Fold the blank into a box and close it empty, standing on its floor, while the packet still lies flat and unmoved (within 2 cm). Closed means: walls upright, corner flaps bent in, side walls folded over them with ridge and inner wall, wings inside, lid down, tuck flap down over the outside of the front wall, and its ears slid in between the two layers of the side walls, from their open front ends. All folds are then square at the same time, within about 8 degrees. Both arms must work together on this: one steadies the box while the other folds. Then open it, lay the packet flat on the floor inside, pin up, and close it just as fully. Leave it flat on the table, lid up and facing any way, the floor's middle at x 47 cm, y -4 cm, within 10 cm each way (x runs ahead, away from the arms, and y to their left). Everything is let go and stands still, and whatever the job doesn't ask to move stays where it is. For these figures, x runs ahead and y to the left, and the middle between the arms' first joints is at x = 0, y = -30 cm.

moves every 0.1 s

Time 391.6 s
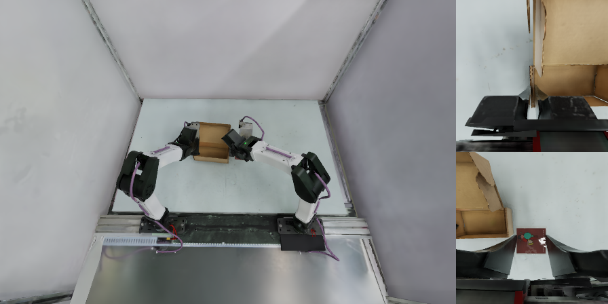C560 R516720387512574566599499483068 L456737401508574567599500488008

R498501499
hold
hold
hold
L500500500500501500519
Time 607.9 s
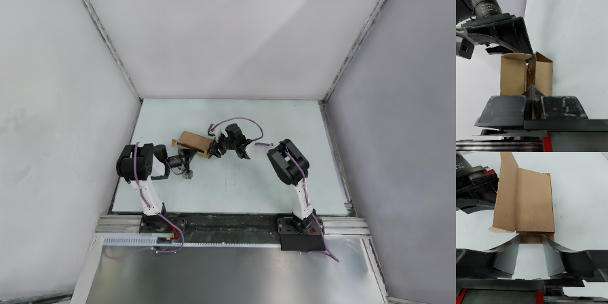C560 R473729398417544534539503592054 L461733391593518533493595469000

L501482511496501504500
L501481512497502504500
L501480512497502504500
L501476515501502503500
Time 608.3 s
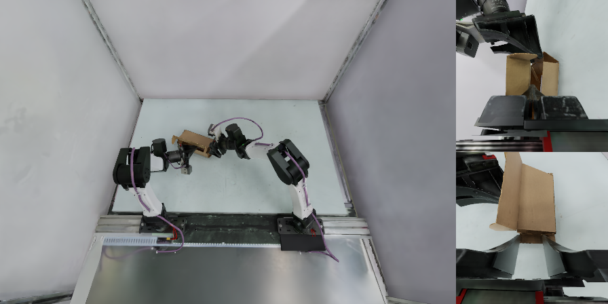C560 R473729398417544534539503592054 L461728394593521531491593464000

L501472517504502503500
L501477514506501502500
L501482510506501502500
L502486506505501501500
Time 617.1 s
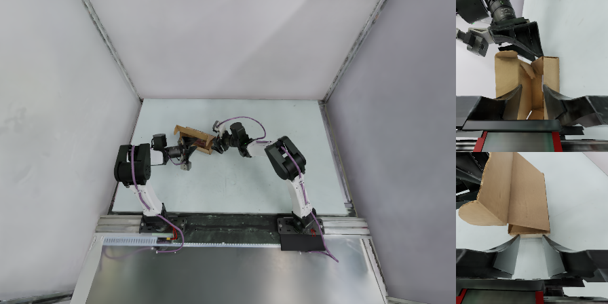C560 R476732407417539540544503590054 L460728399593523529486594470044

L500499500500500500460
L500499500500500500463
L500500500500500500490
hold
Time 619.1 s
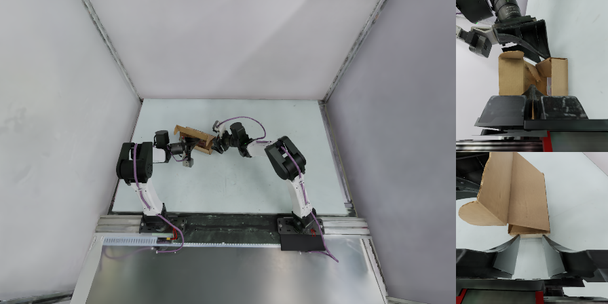C560 R476732407417539540544503590054 L464726402594521528488595471000

L514503502
L512506500
L511507500499500500500
L509509499
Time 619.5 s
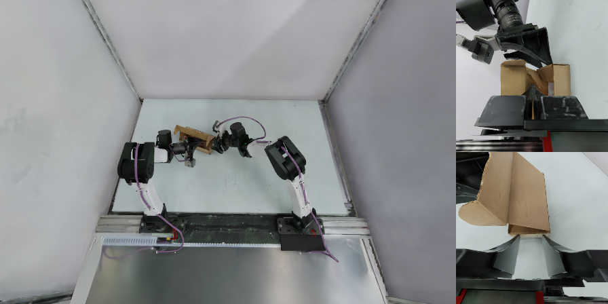C560 R476732407417539540544503590054 L467725402595520525487595472000

L507513497
L506516496497498501500
L506518496497497501500
L504517498496497501500
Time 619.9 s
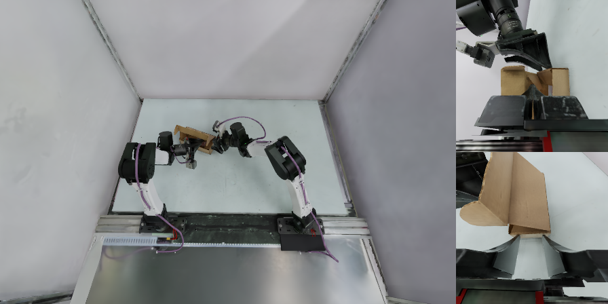C560 R476732407417539540544503590054 L469726400595519525488596474000

L504518498496497501500
L504517498495498502500
L505518497495498502500
L504518497495498502500
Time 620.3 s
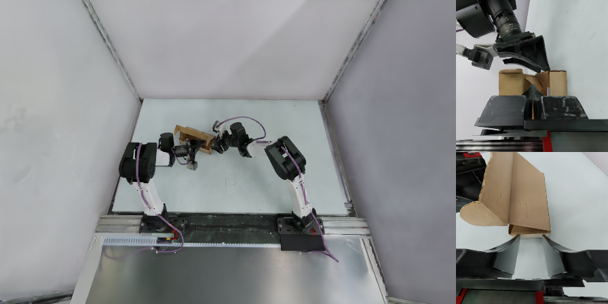C560 R476732407417539540544503590054 L470726399595519525488596474000

L503518498495498502500
L501516499495497502500
L501515501496497501500
L501514501496498501500
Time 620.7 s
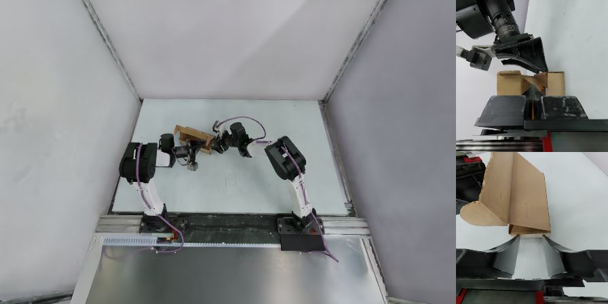C560 R476732407417539540544503590054 L470728398595519525488596473000

L502514501496498501500
L501512500496498501500
L501506501
L500502501
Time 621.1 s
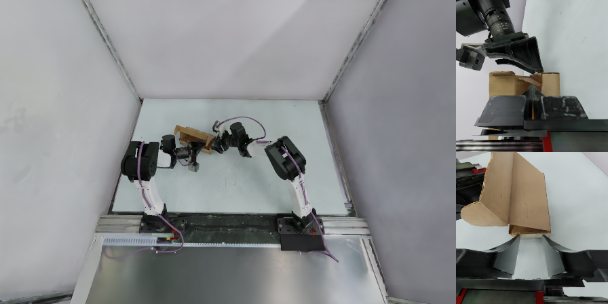C560 R476732407417538540544503590054 L470731398594521526487594470000

hold
hold
hold
hold
L503500499501500500500
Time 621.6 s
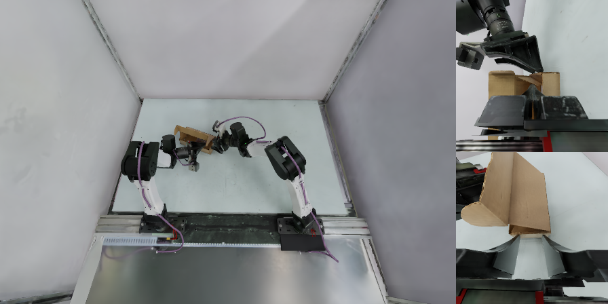C560 R476732407417538540544503590054 L470731398594521526488594469000

L505500499
L507502497
L507503496
L505502497
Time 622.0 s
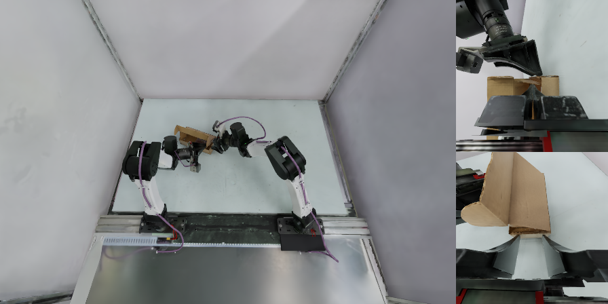C560 R476732407417538540544503590054 L472732397594521526487594469000

L504501497
L504500498
L504500497
L504500498
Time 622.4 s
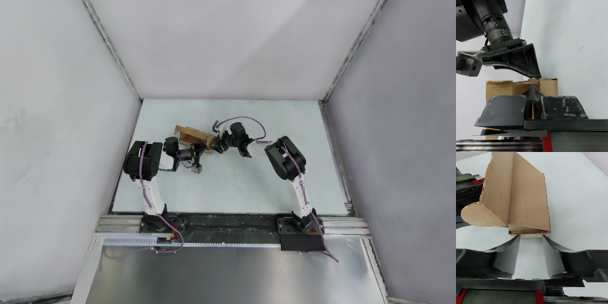C560 R476732407417538540544503590054 L474732396594521526487594470000

L504500498
L504500498
L503500498
L503500498
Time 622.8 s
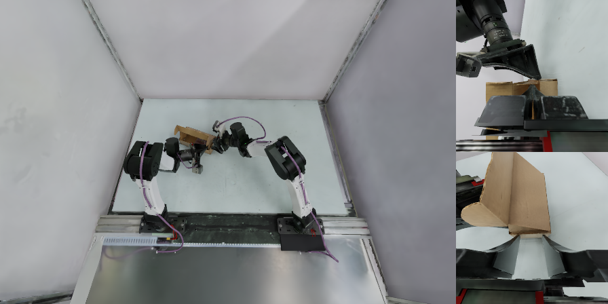C560 R476732407417538540544503590054 L474732396594521527487595470000

L503500498
L503500498
L503500497
L503500497
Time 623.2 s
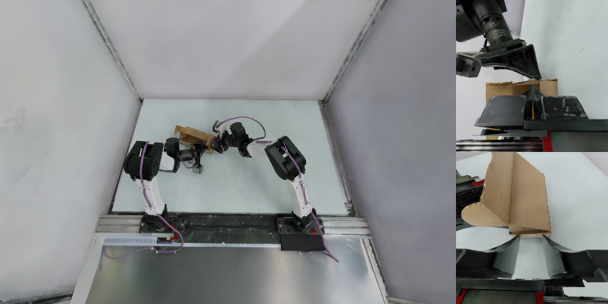C560 R476732407417538540544503590054 L474732396594521528487595470000

L502500497
L502500497
L502500498
L502500498
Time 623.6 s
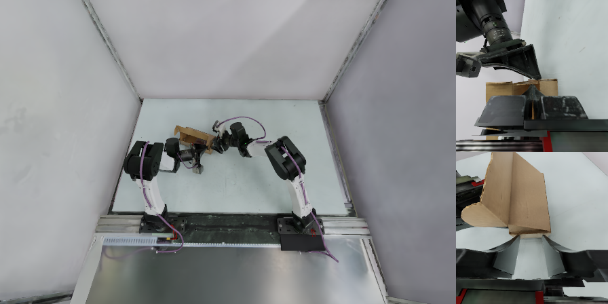C560 R476732407417538540544503590054 L474732396594521528487595470000

L502500498
L502500498
L501500498
hold
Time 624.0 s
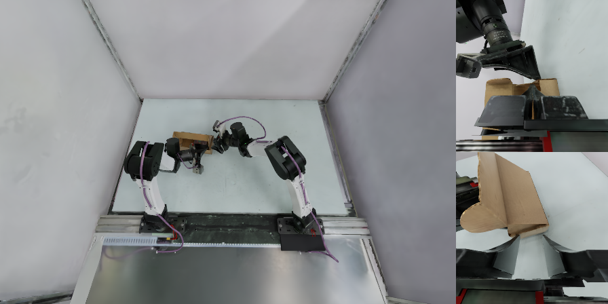C560 R476732407417538540544503590054 L475732396594521527487595470000

hold
hold
L497501498499502500500
L493502496498503500500
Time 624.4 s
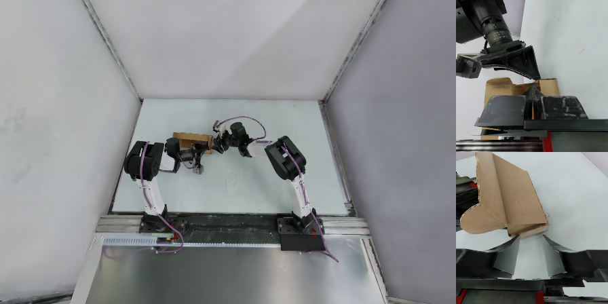C560 R476732407417538540544503590054 L475732396594521527487594470000

R499500499500499500500 L489498501500501500500
R499500498 L484492507502498499500
R503499497 L479486509504492498500
R508497497 L475482508505487497500
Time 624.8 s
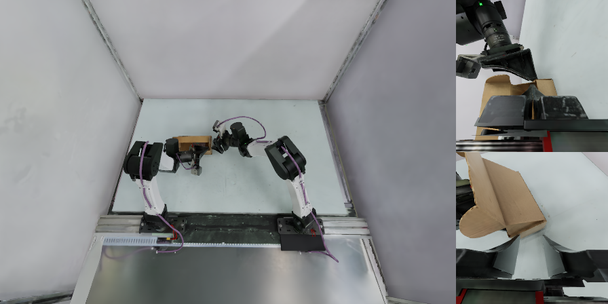C560 R476732407417538540544503590054 L474733394595521523487594468000

R513502489498495498500 L472487502501483498500
R519506482496493496500 L471491500499481500500
R518499480494485494473 L469489498498479504500
R519489484493478494473 L467490495496478507500
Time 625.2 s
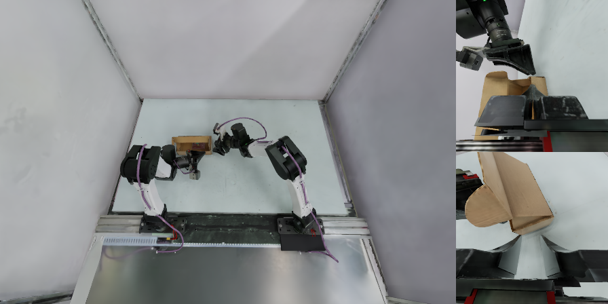C560 R477734403415541533538505592046 L471734388593521530492592461000

R515471499496478496481 L469479494500479507500
R510457511500480498500 L471472494503481506500
R506465508499487497473 L475480500503485505500
R503480500497493494473 L479491506501487504500
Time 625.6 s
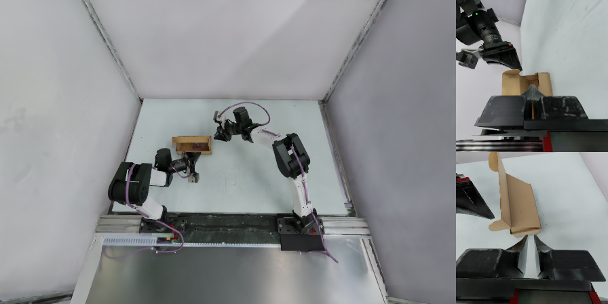C560 R477719409410539520522501598016 L467726382589523540493592463000

R501492494495496494485 L481501510499489503500
R500494495495498494500 L483504511498490503500
R500498496496499496500 L484502510500491503500
R501504495496499496500 L484501511500491502500
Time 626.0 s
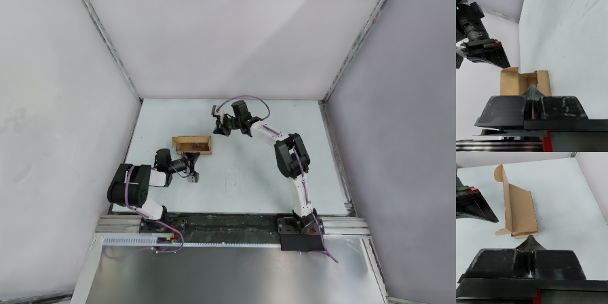C560 R476712410410540518520500598000 L465727383587526543493591460000

R503514493496499496500 L486499510501492502500
R505516493495500495500 L491497507501495501500
R504514495496500496500 L496497504502497501500
R504514495496500496500 L499496502
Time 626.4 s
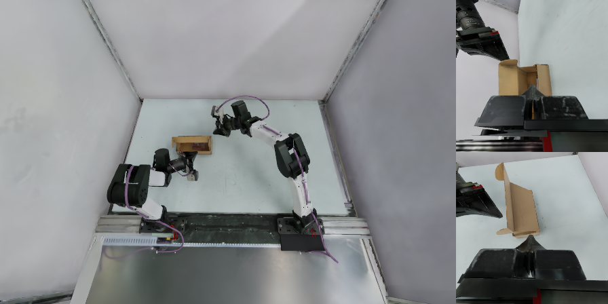C560 R476712409411542517519502598000 L462727385584527548493591459000

R504512496497500497500 L500496501
R503510497498500497500 L501496500
R502508498 L502497500
R501505499 L502498499
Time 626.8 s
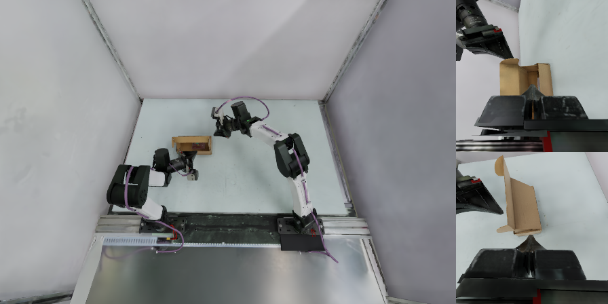C560 R477715408412544515519503598000 L462727385583527548494591460000

R501503500 L502499499
R501502501
hold
hold
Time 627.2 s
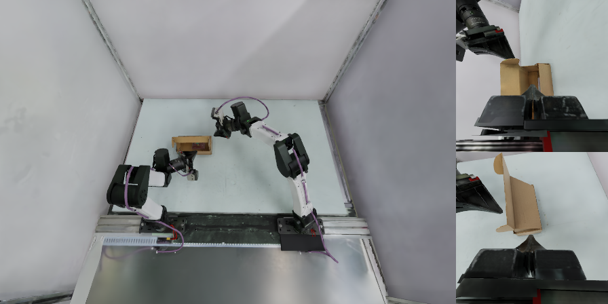C560 R477715408412545516519503598000 L462726385583527549494592461000

hold
hold
hold
R495504497498494499500 L494505494489494502540
R490508495495487498500 L488509489478487505540
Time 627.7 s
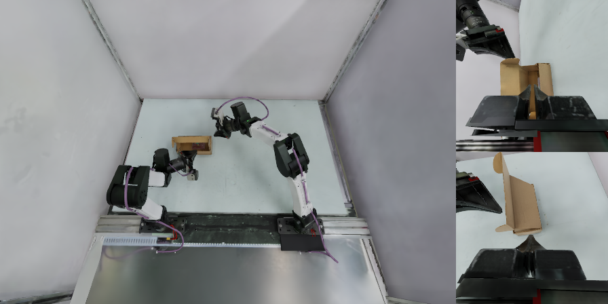C560 R477716409412545515519503598000 L461726385583527549494592460007

R481503503497485499500 L486499488477484506540
R476496508499485502500 L488491489478483507540
R475494505500490503500 L490488492480484507540
R475493500500494503500 L490487493480484507533
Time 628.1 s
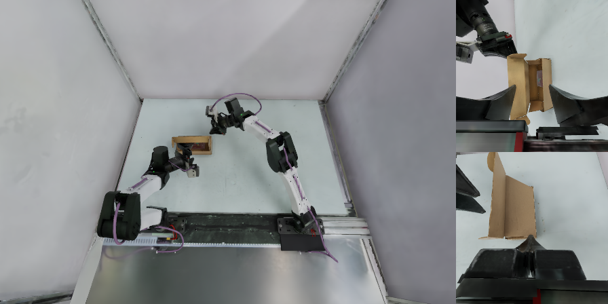C560 R471719414412546507509503600000 L459720383574537556496586449078

R475495496500495503500 L494476497486487505511
R473495496501496504500 L499465501493490503506
R480501497501497503500 L500473501496493502500
R489508498500498503500 L500486501496496502500
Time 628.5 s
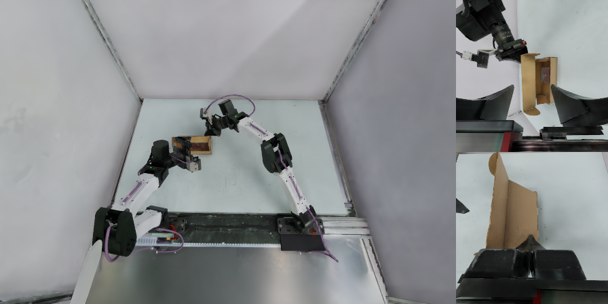C560 R463721412411546503504502600000 L458709383567542561500583444088

R495507499 L498499500495497502500
R498506500 L499501501496498502500
R499507497 L501497502
R498504496 L502494503
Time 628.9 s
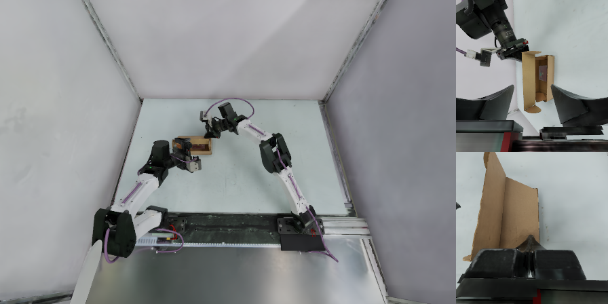C560 R463726412411545503504501600000 L457710382565545561500580440088

R498502496 L502494503
R498500496499500502500 L501497503
R498498496
R498498496 L500502500
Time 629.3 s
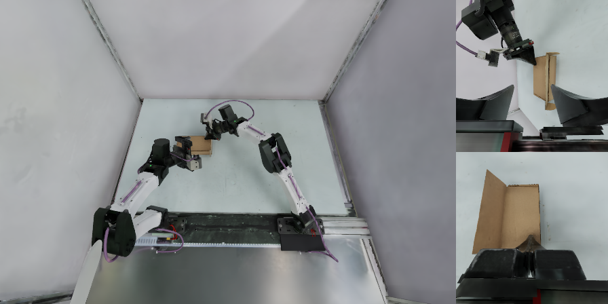C560 R463729412411545503504501600000 L458709383565546561500580440088

R497499495
R498500495
R499502494497500500500
R501505493496500499500
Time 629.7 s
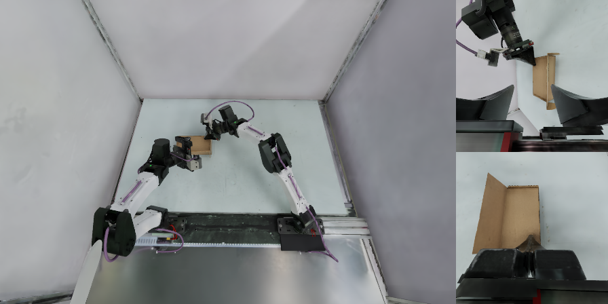C560 R463729412410543504504500600000 L458709383565546561500580440088

R501504493496500499500
R501504493496500499500
R501504493496500499500
R501504493496500499500
R501504493496500499500
R501504493496500499500
R501504493496500498500
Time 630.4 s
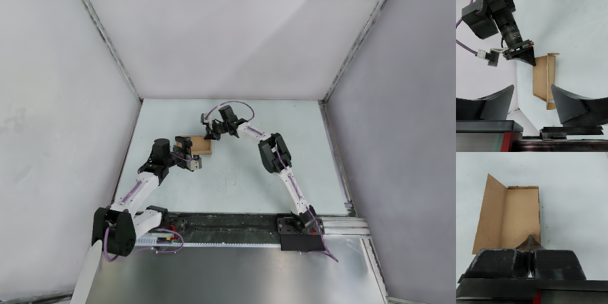C560 R463729412410543504504500600000 L458709383565546561500580440088

R502504493497500498500
R502504493497500498500
R502504493497500498500 L504498515503500499500
R502504494496500498500 L508496529505500499500
